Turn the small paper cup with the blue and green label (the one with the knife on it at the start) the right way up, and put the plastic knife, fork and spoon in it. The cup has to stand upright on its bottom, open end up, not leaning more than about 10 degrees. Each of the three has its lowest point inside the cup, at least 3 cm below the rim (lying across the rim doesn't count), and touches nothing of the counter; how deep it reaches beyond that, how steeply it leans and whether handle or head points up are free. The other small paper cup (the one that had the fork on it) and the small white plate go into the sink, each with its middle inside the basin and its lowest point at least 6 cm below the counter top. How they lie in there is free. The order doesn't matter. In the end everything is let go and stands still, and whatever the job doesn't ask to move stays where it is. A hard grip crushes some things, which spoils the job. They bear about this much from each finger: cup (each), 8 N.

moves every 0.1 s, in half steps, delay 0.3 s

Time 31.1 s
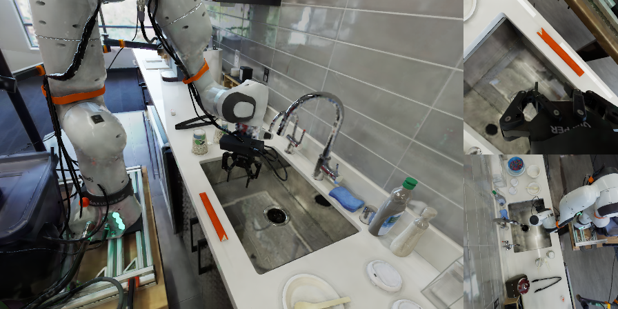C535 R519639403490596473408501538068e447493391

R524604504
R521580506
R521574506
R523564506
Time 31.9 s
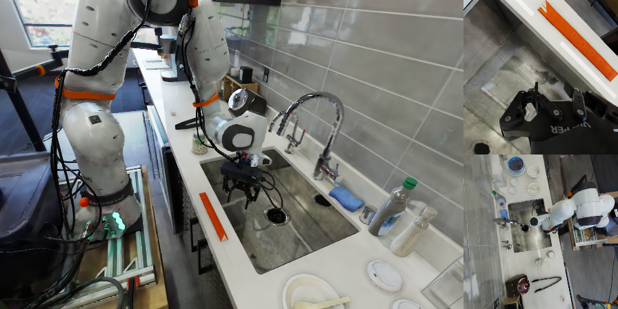C535 R520663400488595473408500540068e463504404

R519534505
R519528505
R519526505
R519526505
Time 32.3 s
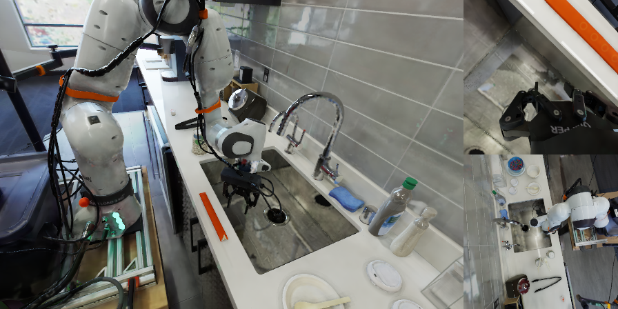C535 R520669400488595473408500540068e468508407

R519526505
R517520505
R517514505
R517510505
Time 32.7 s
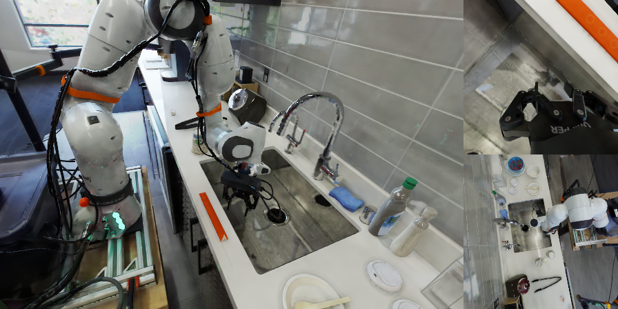C535 R520672400488595473408500540068e470510409

R517506506
R517504506
R515504504
R510504503
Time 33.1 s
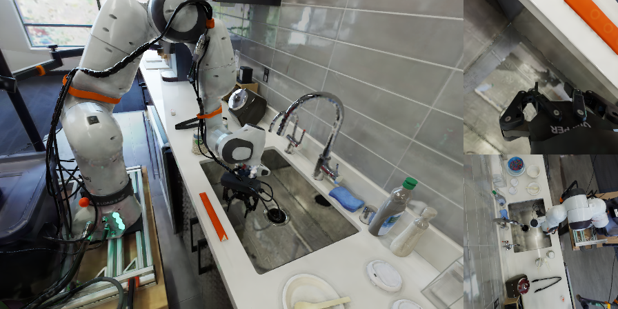C535 R521674400488595473408500540068e471512409

R504504501
hold
hold
hold
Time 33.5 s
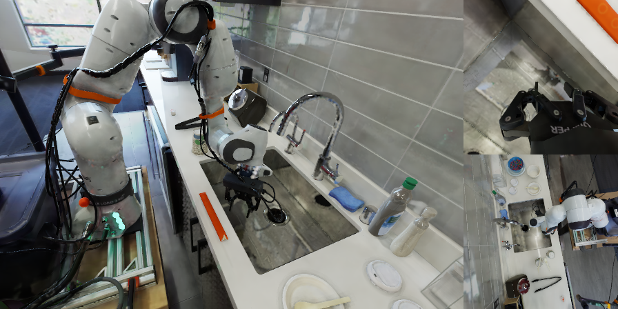C535 R523674401489596474408500540068e472512409

hold
hold
R500480500500500500520
R500464500500500500520
R500420500500500500518
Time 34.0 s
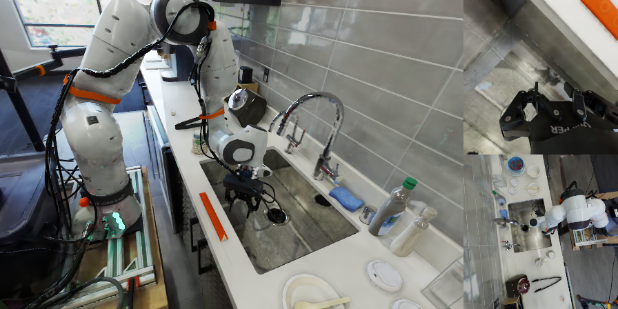C535 R523675401489596474408500540068e472512409

R497378497500500500509
R488340499500504500500
R475316500500506500500
R467356500
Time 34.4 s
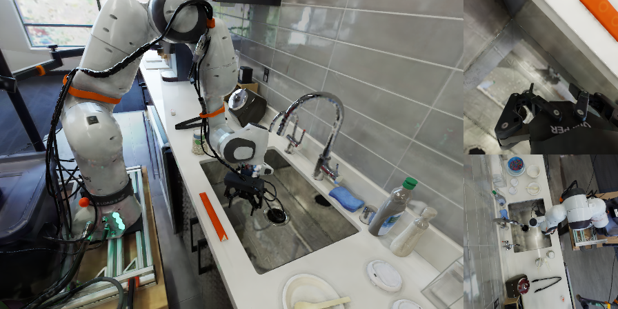C535 R524672402490596475408500540088e470510408

R457358507501512498500
R451358512501518496500
R450348518502522494500
R448338524502524492500
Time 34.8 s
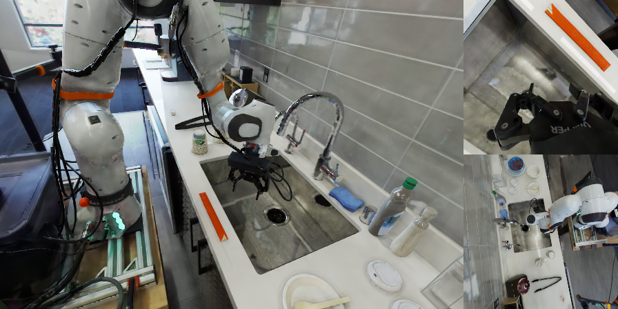C535 R526651403490597478409501542089e457499399

R441364536504524491500
R432396548504524493500
R430432548502520494500
R428464556499518496500
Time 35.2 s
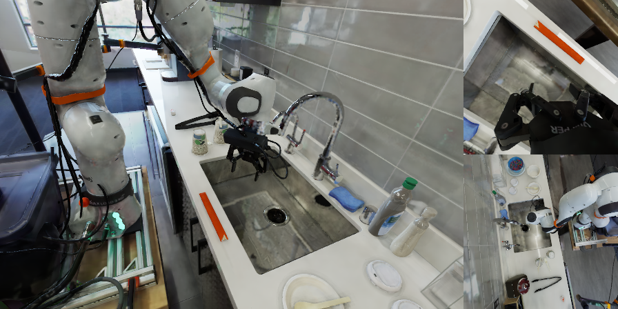C535 R524631408491598481414502551089e444491388

R428484562499518498500
R427494568499520498500
R438496554500516500500
R439496559502516499500
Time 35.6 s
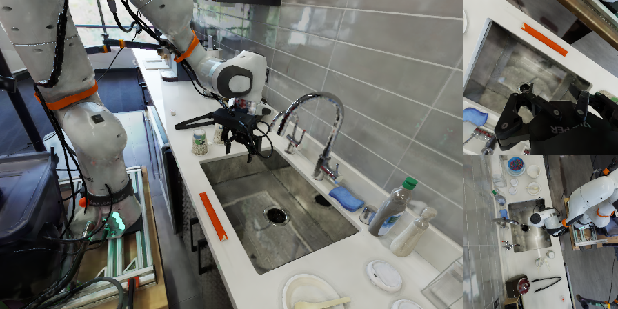C535 R517620418494599486419503559089e434488381

R439496561502518499500
R436496570503520497500
R445496560503516497500
R445496562505516495500
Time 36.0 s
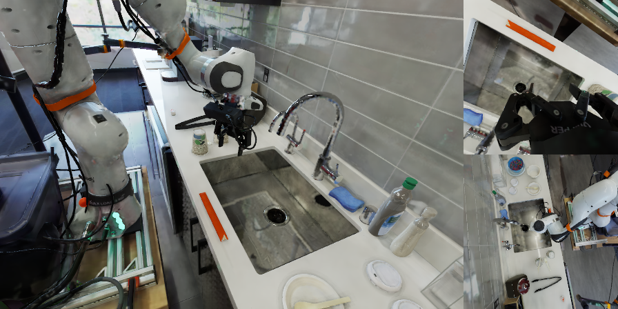C535 R510620428494599487424504564089e432488381

R444496564505518495500
R438496571505520495500
R446496558503516497500
R445498560503516497500
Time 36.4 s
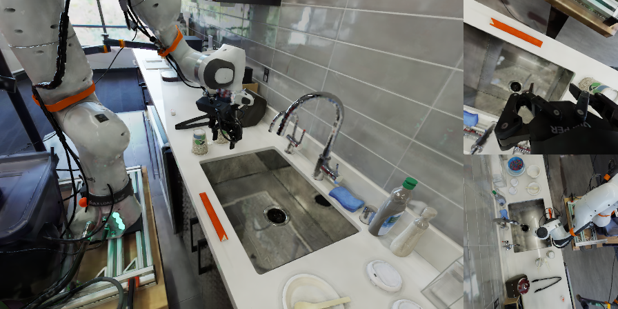C535 R503620439494599489428503570089e430488382

R446498565505518495500
R442500572505520495500
R450500557503516497500
R450502559503516497500
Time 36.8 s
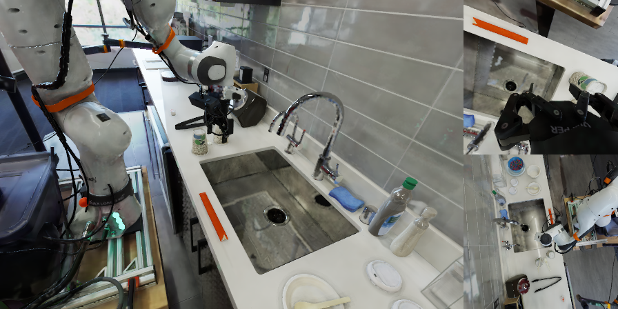C535 R496620449495600492433503574089e429488383

R452504566503518497500
R447506575503520497500
R456506565502516499500
R459508564501516498500
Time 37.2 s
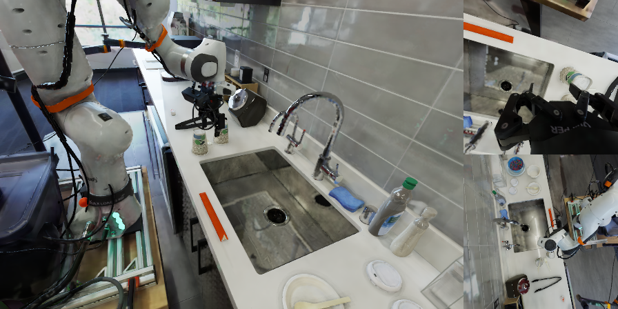C535 R490619459497600495438502579089e428488385

R465510557501516498500
R468510554501514498500
R469510550501512498500
R472510542501512498500
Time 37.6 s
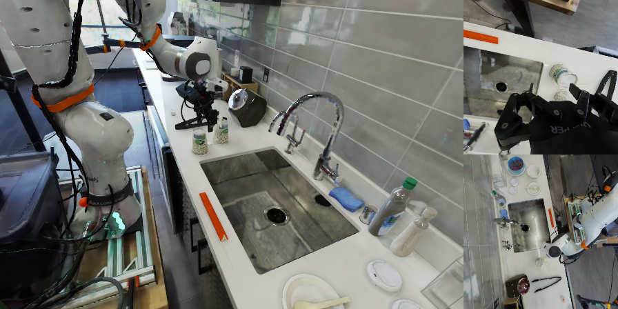C535 R483619469499600498444501583089e428488388

R479508534500510500500
R483508527500510500500
R484508523500508500500
R484508521500508500500
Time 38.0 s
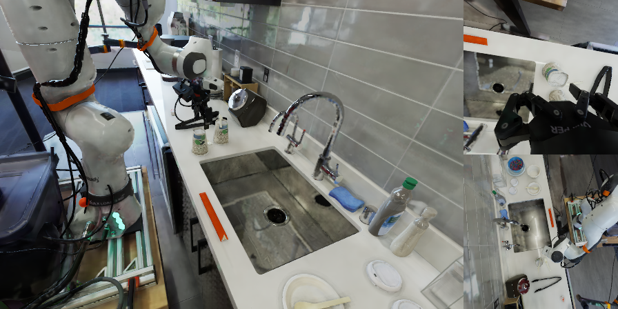C535 R479620476500600499448500585089e429489391

R482508520500508500500
R482508520500508500500
R483508518498506499500
R486506513
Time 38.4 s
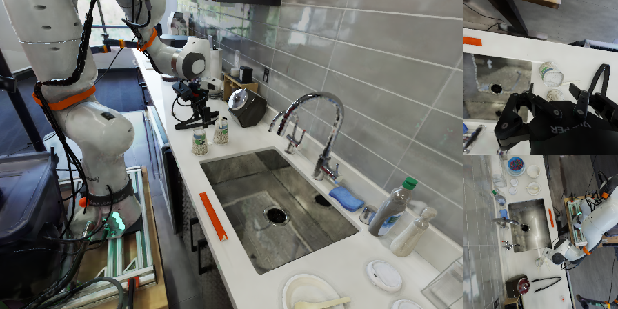C535 R478621479500600500450500586089e430489392

R490504508
R493504504
R493504502
R493504502
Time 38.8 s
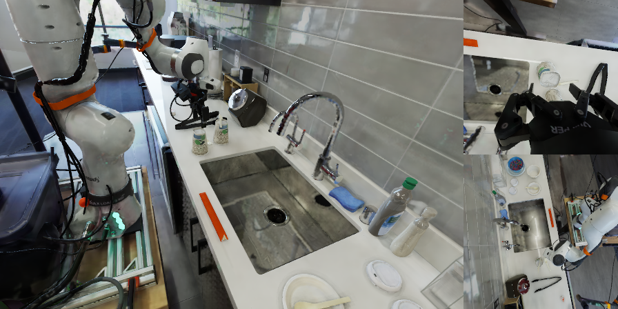C535 R477621481500600501451499587089e430489394

R496502501
hold
hold
R503500495
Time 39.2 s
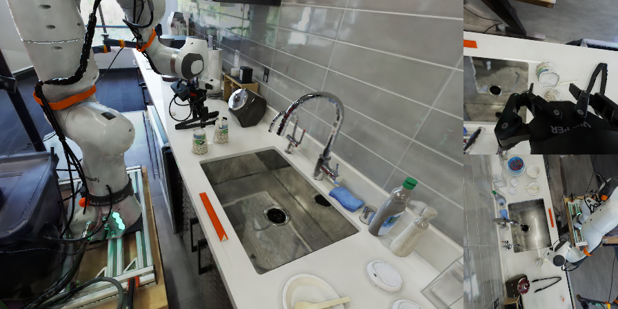C535 R476622482500600501452499588089e430489394

R505500495
R503500495
R501498496
hold
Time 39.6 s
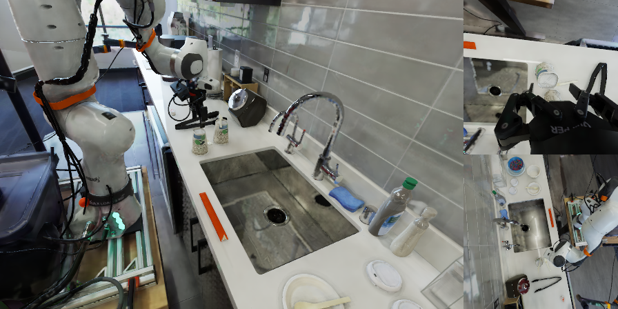C535 R475622482500600500453500588089e430489394

hold
hold
hold
hold
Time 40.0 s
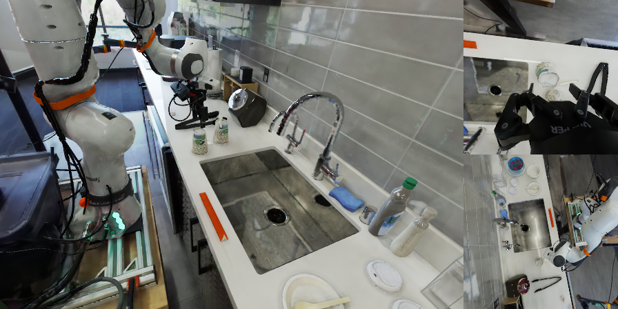C535 R476622482500600500452500588089e430489394

R502506499
R505512497
R507526498
R507536498
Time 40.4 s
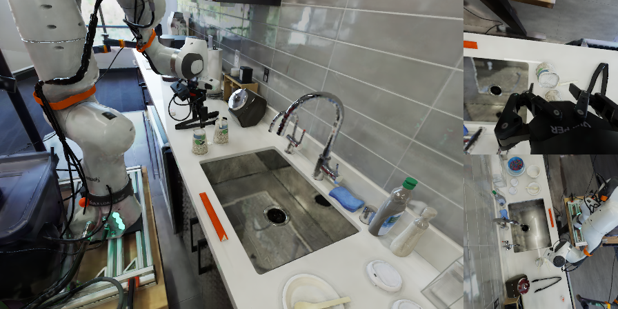C535 R476622481500600500452500588089e430489395

R506540502
R507536504
R507532506
R507528506
R507526506
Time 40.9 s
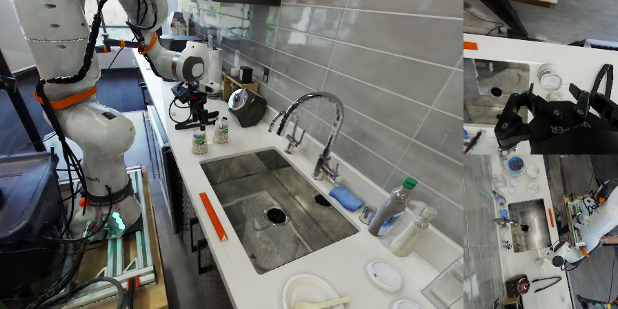C535 R476625480499600498452502588089e432490397

R507526506
R505520505
R505518505
R505516505505500497500
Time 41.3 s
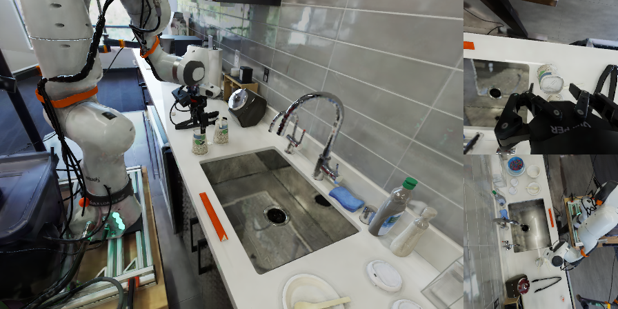C535 R476629480499600497452502588089e433491399

R505512505507500498500
R505510505507500498500
R505508503507500498500
R503508503
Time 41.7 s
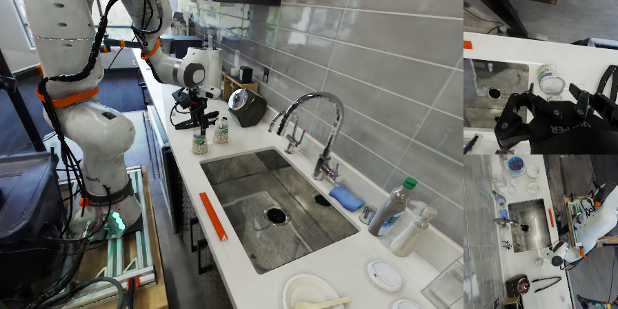C535 R476631481499600497452502588089e434491400

R504508501
R502506499
R501504498
hold
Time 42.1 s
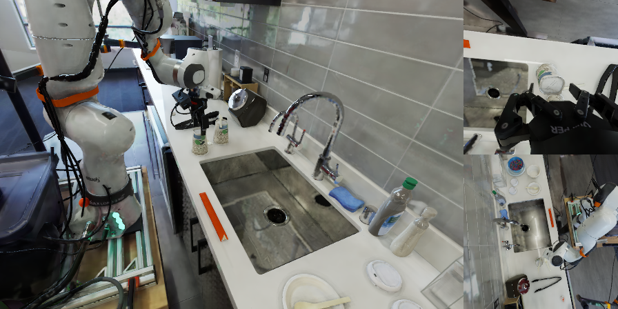C535 R476631481500600499452501588089e434491401

hold
R502498499499500502481
R500498500499500502481
R498498499499500502483
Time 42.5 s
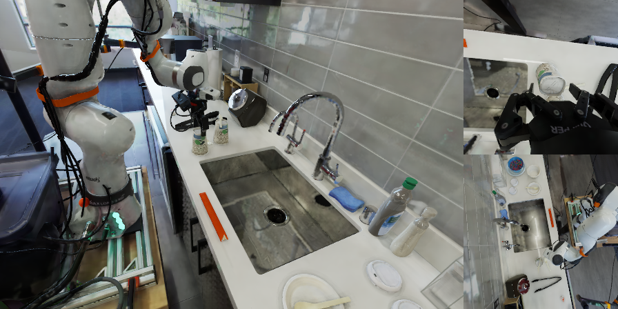C535 R477632481501600500452500588089e434491401

R498498501499500502493
R496498501
R496498501
R496498501
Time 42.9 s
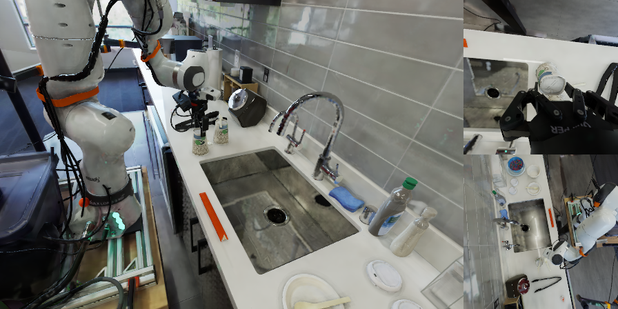C535 R477632481501600500453500588069e434491401

hold
hold
hold
hold
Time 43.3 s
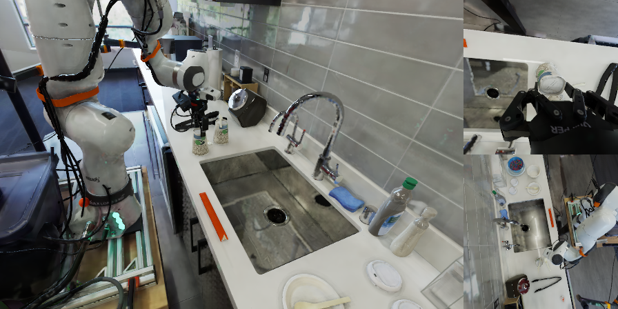C535 R477632481500600500453500588069e434491401

R500504500
R500510500
R500514500
R500520500
R500524500
R501526502
R503528505
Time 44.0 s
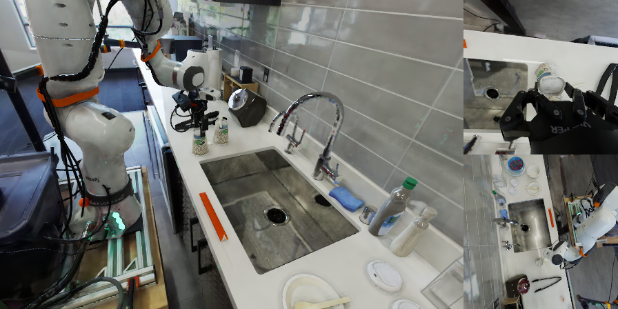C535 R477632481500600500453500588069e434491401

R504528507
R506528510
R506528510
R506528510
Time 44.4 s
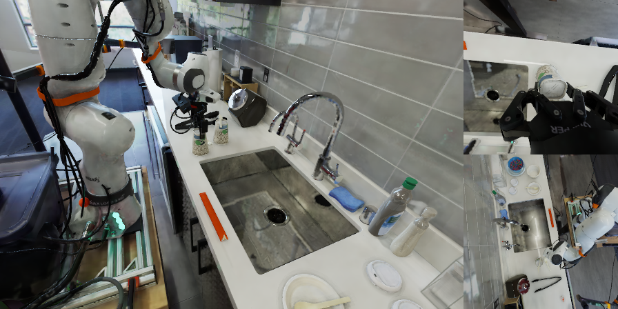C535 R476635480499600499453501588069e435492402

R506528510
R506528510
R506528510
R506528510
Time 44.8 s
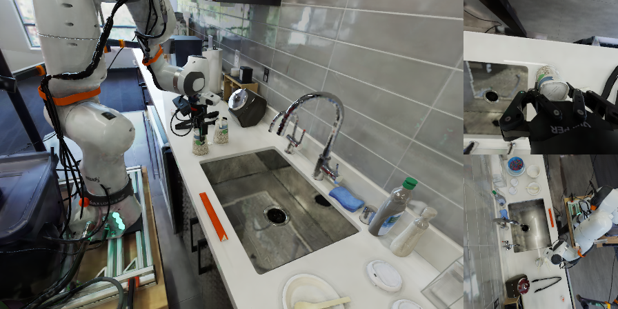C535 R476638480499600498453501588069e436493404

R506528510
R506530508
R506532508
R500500500500500500500
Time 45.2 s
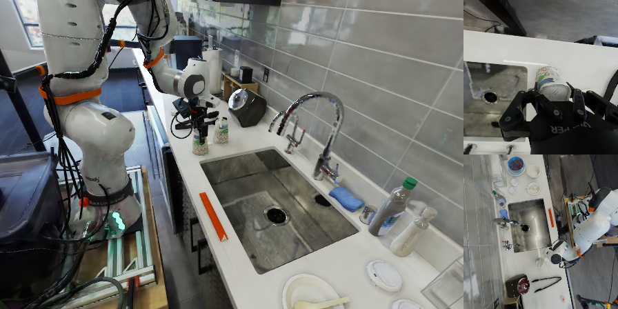C535 R476640480499600499453501588069e437494406

R500500500
hold
hold
R500492500
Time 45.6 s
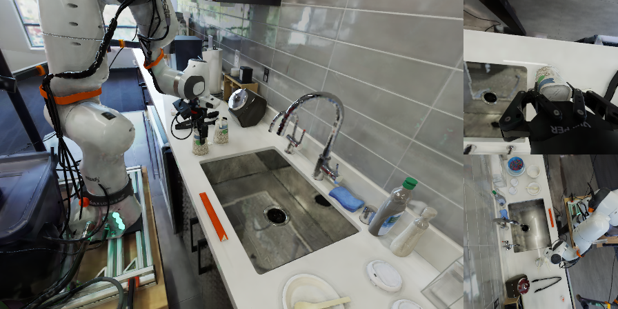C535 R476641480499600499453500588070e438494406

R500486500
R500468500
R500450500501500498500
R500438500
R499430498503498497500
R497440495
R498454493
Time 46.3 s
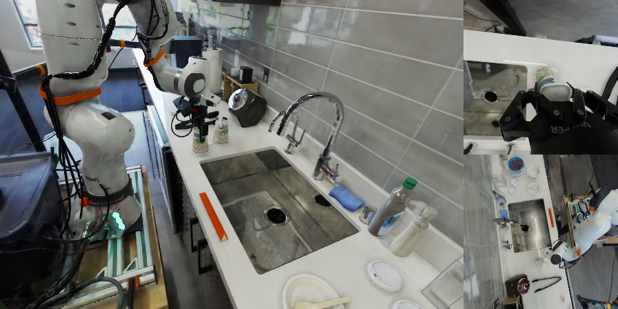C535 R476637481499600499453501588070e436493404

R496472491
R496488491
R496496491
R496500491
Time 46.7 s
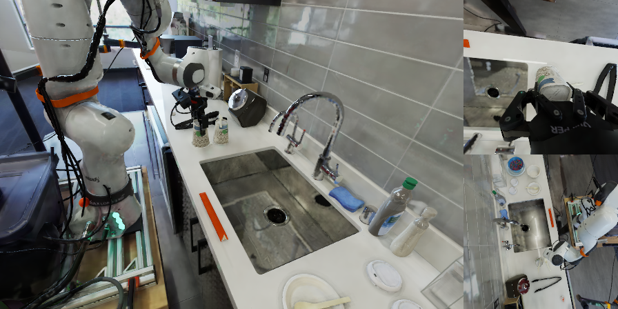C535 R477629481500600500452500588070e433491399

R496500491
R496500491
R496498493
R497498495
R499496498
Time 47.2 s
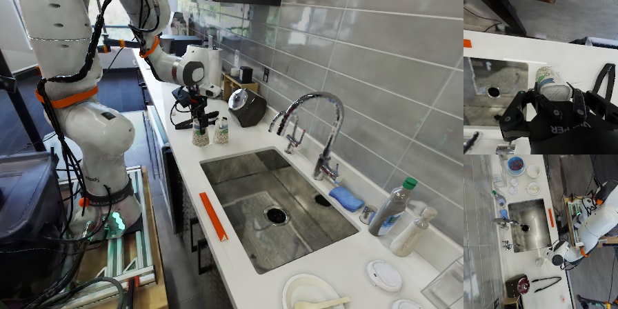C535 R476628481500600500452500588070e433490398

hold
hold
hold
hold
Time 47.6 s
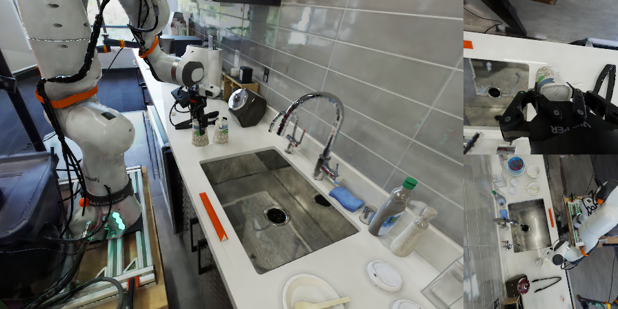C535 R476628480500600500452500588070e432490398

hold
R509498488
R517494473
R532494448500502500500
R543492429500504500500
R551490416
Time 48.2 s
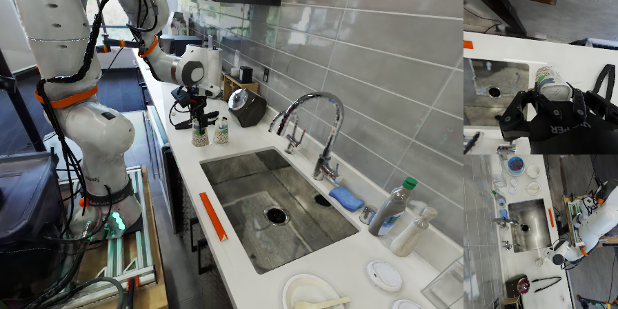C535 R476628480500600500452500588070e432490397

R552494412500504500500
R550496412
R547500413502504501500
R536502431
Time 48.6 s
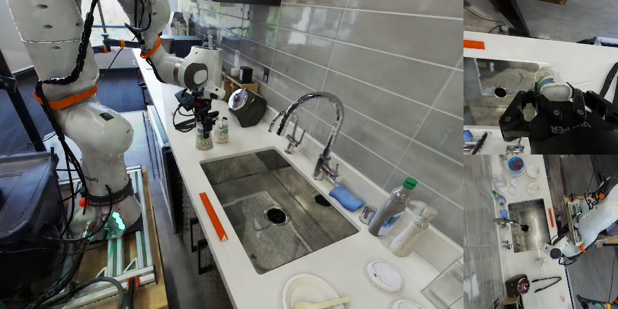C535 R482627470500600499454500589070e431489393

R538502433
R542504432503502497500
R550506426
R545504437503502497500
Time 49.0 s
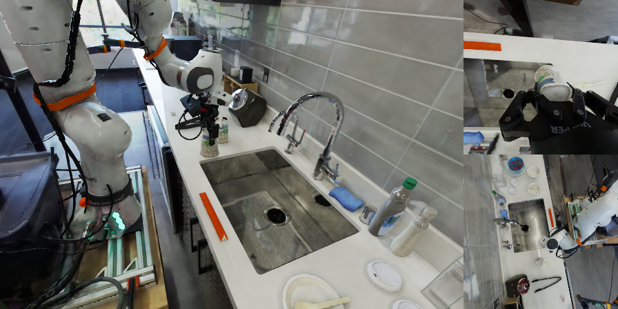C535 R489628458498600499455500590070e430488388

R548504434502502494500
R551504433502502494500
R557506424502502494500
R550506434502500494500
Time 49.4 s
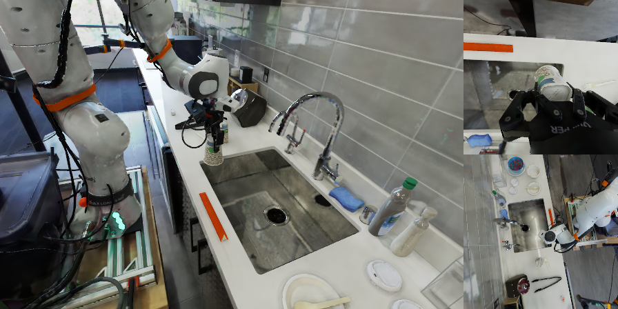C535 R494628447497600499457500590070e430488384

R553506431502500494500
R555506430502500492500
R559506422500500492500
R552506433500500492500
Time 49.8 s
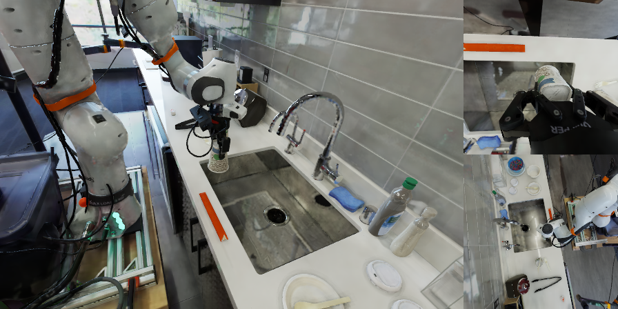C535 R500629437497600499459499591070e430488382

R553506431500500494500
R553506429500500494500
R560508420500502494500
R555508432500500494500
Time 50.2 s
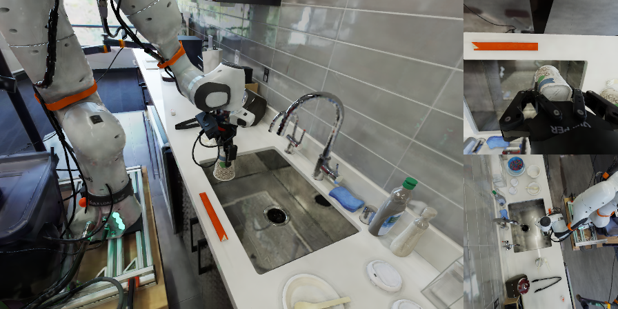C535 R506630426497600500461499592070e431488380

R557518430498500493500
R560526429498500493500
R566534422495502495500
R561558433495502495500
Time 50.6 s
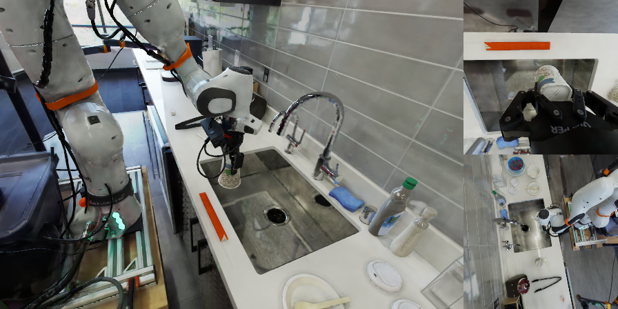C535 R512630416497600501462498593070e432488379

R555580446497502495500
R549594461
R540606473
R536612480493500496500
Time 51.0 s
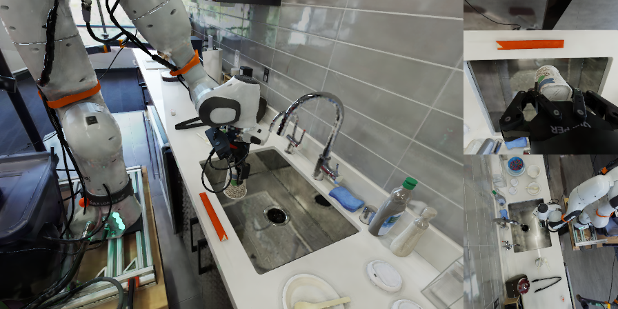C535 R517634406498600502463498593070e436489380

R534616488493498496500
R531596493493498496500
R531592493495498497500
R531582493495498497500
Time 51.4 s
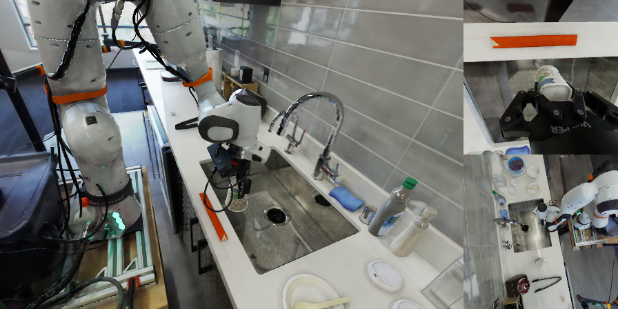C535 R519647403499600503464497593070e447492388

R531576493
R529570493
R526562494
R526552496
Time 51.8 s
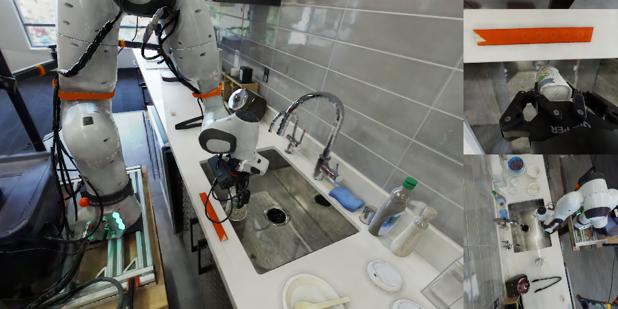C535 R519659403498600501464498593070e458498395

R526544496
R523538498
R523534498
R522534495
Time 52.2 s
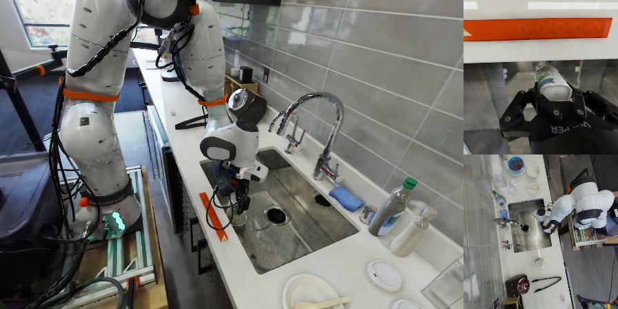C535 R519666402498600500464499593070e465503398

R522534495
R522532495
R522526495
R521520497
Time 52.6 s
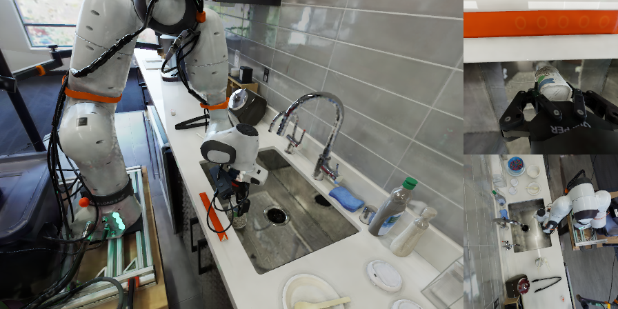C535 R520669403498600500463499593070e468505398

R519516497
R519514497
R515512498
R511510499
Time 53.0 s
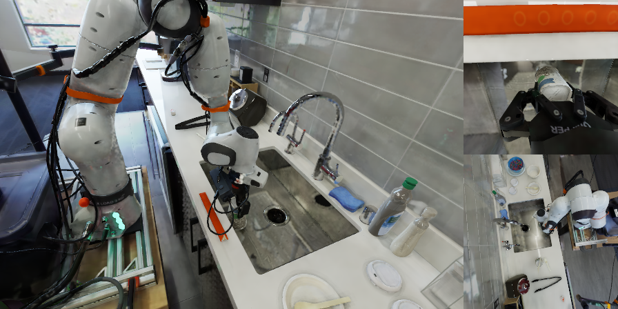C535 R520671402498600500463499593070e470507398

R506506500
hold
hold
hold
